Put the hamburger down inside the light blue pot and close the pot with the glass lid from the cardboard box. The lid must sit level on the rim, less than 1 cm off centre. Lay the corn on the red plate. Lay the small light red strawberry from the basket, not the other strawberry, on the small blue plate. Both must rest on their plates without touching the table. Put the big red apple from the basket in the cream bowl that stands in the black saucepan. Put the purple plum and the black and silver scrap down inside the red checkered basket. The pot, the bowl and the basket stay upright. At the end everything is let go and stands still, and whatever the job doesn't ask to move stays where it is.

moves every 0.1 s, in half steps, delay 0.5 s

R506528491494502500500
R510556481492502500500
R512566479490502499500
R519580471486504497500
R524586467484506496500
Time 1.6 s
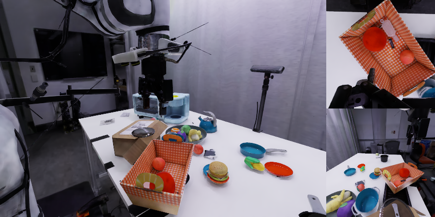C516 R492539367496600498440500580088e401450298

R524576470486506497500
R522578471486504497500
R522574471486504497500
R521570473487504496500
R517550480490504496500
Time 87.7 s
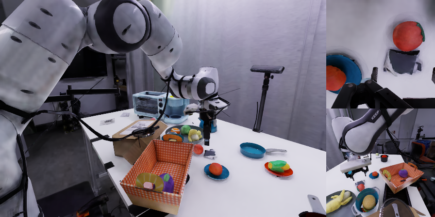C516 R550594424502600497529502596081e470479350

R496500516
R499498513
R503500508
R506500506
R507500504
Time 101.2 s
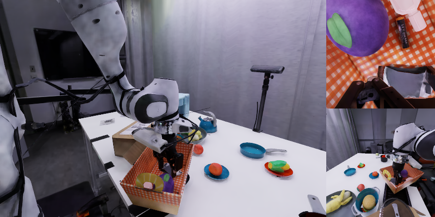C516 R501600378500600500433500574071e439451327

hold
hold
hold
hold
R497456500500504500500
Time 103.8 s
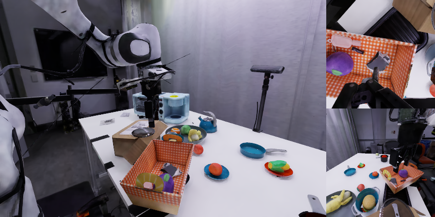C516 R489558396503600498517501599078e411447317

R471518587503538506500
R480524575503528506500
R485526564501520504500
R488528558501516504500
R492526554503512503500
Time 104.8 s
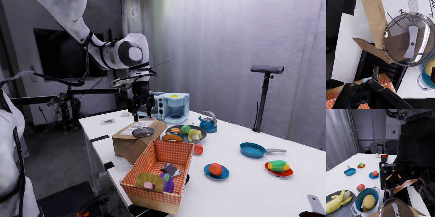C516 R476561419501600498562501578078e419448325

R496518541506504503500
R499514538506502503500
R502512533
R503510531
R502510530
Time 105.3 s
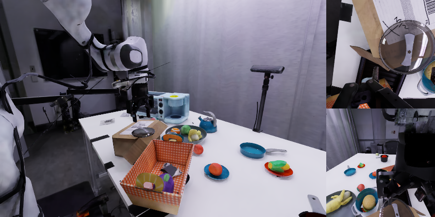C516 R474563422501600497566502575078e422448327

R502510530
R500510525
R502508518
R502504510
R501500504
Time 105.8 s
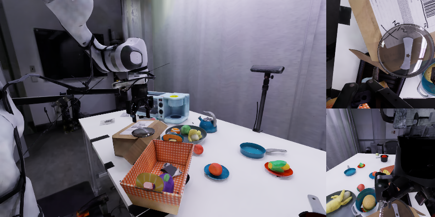C516 R473564424500600498566502575078e423449328

hold
R500496497
R499498496
R499498496
R500498494
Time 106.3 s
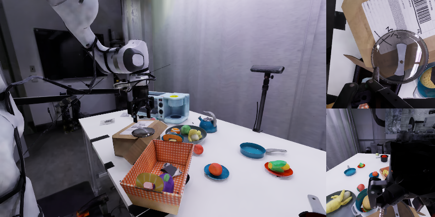C516 R474566428499600500567501575078e426449330

R500498494
R500498494
R500498494
R500498494
R500514494499504499460
R501528493499506499460
R501538493499508499460
R500534497500506500469
R499536501501504501479
R499532504501502501489
R500532506
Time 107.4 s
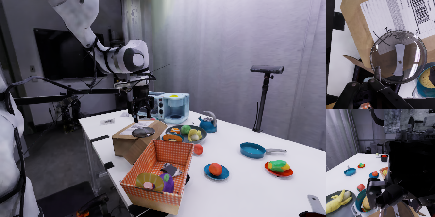C516 R474566428500600499567501574070e426449330

R500532506
R500532506
R497532506
R497528506
R497522506
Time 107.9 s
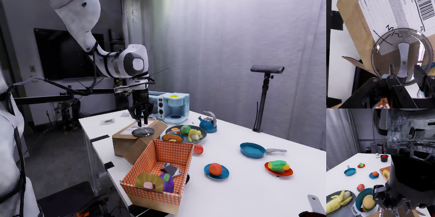C516 R474570426501600499569500572033e427450331

R500518506
R500514506
R500512506
R500512506
R499512504
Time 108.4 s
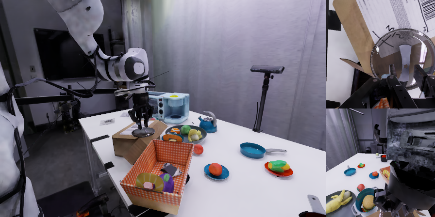C516 R474573426501600499569500572033e429450332

R499510504
R500508503
R501504501
hold
hold
hold
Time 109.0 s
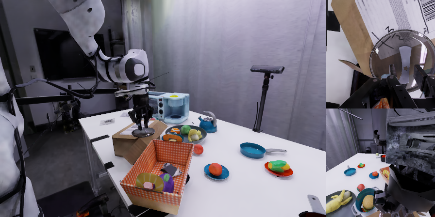C516 R474575427500600499569500572033e430450332

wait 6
R500496500500500500467
R500496500500500500467
R500498500500500500471
R499498499500500500481
R499498499500500500489
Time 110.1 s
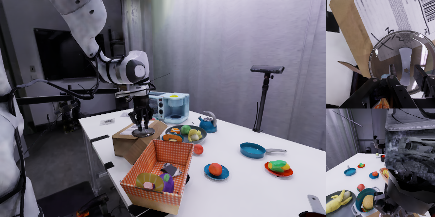C516 R474576427500600499570501572033e431451333

R499498499500500500489
R499498499500500500489
hold
hold
hold
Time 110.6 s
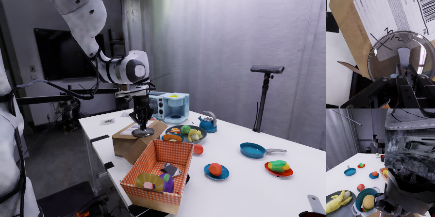C516 R474575427500600499570500572012e431450332

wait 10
R489474492
R479444488
R494438489
R514440494
R547464504
R572488515
R579506519
R592518526499496504490
R599526530497496506490
R599526533497496506490
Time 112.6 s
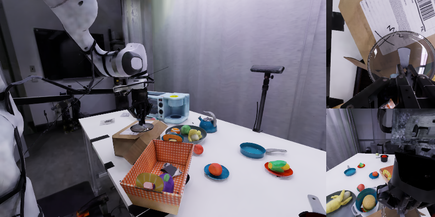C516 R474568426502600499570499571012e426449330

R599528535499496504490
R597528535499496504490
R585528533499496504490
R573524529497496503490
R561526526
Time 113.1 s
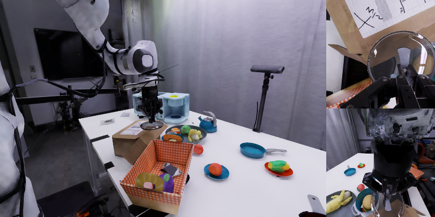C516 R487567427502600500571499571012e432451332

R551524522
R544524518
R538522515
R534520514
R534520514
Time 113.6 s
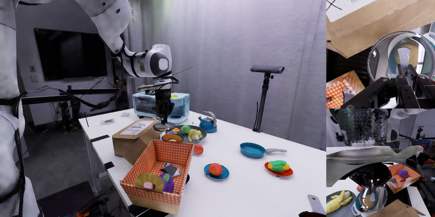C516 R500570430501600500571499571012e443455336

R533520512
R533520512
R528516511
R523514511
R520510511
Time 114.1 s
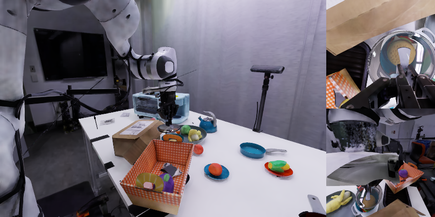C516 R505573432500600500571500571012e448457339

R519508510
R517508508
R516508507
R513508507
R511508506
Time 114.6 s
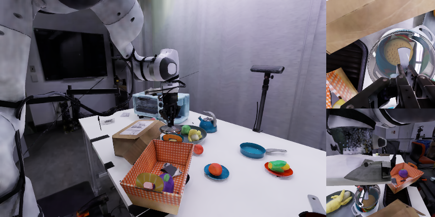C516 R507575433500600500571500570012e450459340

R506504503
hold
hold
R500496497
R497496497
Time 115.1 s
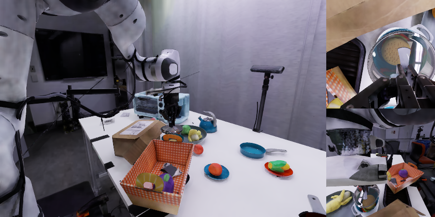C516 R509575433500600499570500572012e451460340

R497498497
R497498497
R497498497
R497498497
R497498497
R497498497
R497516497
R497530497
R497540497
R499538501
R502540507
R503538508
R506536508
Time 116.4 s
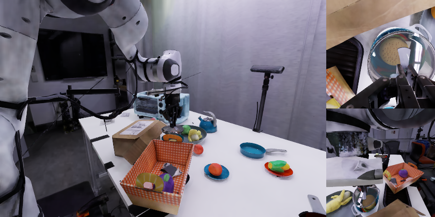C516 R510576434500600499569501572012e453461341

R506536508
R506532508504504499490
R507532507504504499490
R509534508506504497490
R509528508504504496490
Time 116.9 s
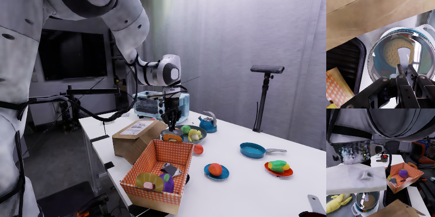C516 R509581432499600497568503573012e454462342

R507524507503504497490
R507518507
R506514508503504497490
R506512508504504496490
R506512508504504496490
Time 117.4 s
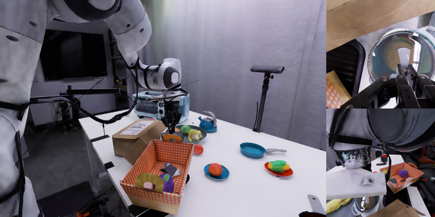C516 R509584433498600498568503573012e455463343

R504512507
R501510504
R500506503
hold
hold
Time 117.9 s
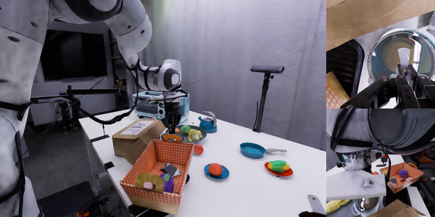C516 R509585433499600498568502573012e456463343

hold
hold
R499498499499500501540
R499498499499500501540
R499498499499500501540
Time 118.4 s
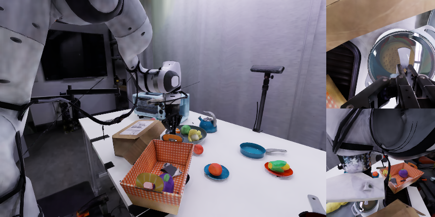C516 R510587434500600500569500572012e456464343

R499498499499500501540
R500498500499500501540
R500498500499500501540
R500498500499500501537
R500498500499500501528
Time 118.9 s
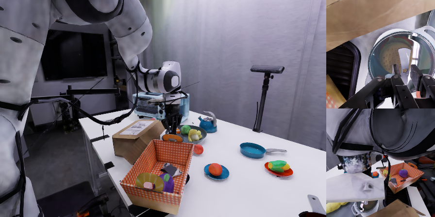C516 R510587434500600500569500572028e456464344

R500498500499500501519
R500498500500500500509
hold
hold
hold
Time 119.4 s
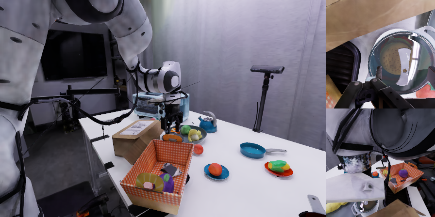C516 R510587434500600499569500572075e456464344

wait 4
R500466500
R500432500
R499400499
R493380499
R489372497
R486376497
R486416497
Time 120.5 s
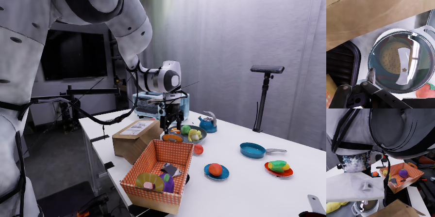C516 R510586434500600499569500572089e455463343

R489454497501496504500
R490488499502496507500
R490506499502496507500
R493508502502498507500
R493508502503498506500
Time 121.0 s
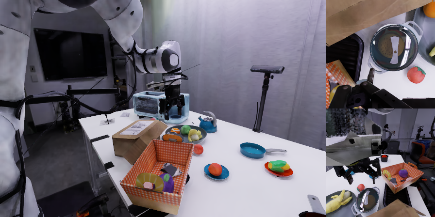C516 R511565434502600499570499571089e449458340

R496508501
R499506501
hold
hold
hold
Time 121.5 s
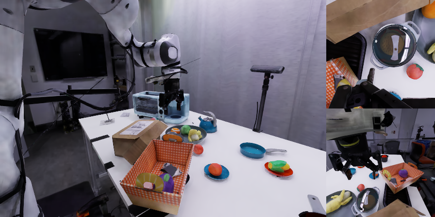C516 R510560433502600499570500571089e446457338

hold
hold
hold
hold
hold
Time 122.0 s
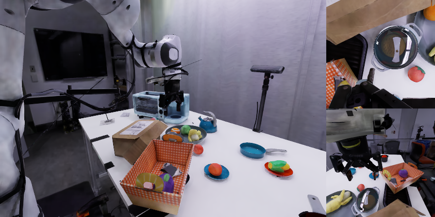C516 R510561433499600499569501572089e447457338

hold
hold
hold
hold
hold
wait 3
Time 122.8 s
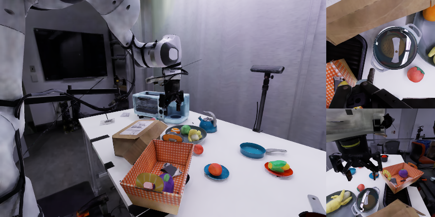C516 R510561434500600500569500572089e447457338

hold
hold
hold
hold
hold
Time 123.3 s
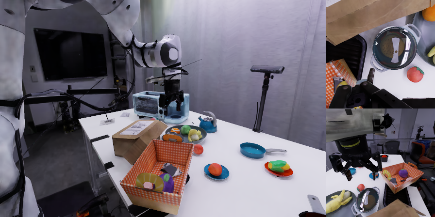C516 R510561434500600500569500572089e447457338

done
